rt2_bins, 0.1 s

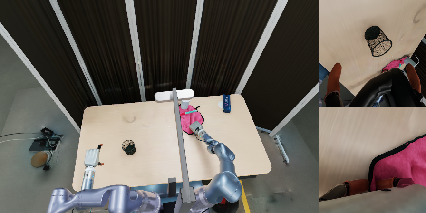R 525 -230 7, -4 16 -99, 94 35 2, 7, tips -4 102 106, -18 112 138, -21 86 87, -36 86 75, -51 88 65. L 321 409 217, 37 -54 -75, 89 -1 45, 104, tips 34 64 135, 45 156 135, 39 78 83, 51 81 67, 66 79 55. Camera -162 50 1397, 57 -2 -82, -7 -100 -3

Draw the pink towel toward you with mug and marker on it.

0 125 130 129 127 128 128 254 128 128 128 128 128 128 128 128 128 128 128 128 128 128 128 128 128 128 128 128 128 2 128 128 128 128 128 128 128 128 128 128 128 128 128 128 128
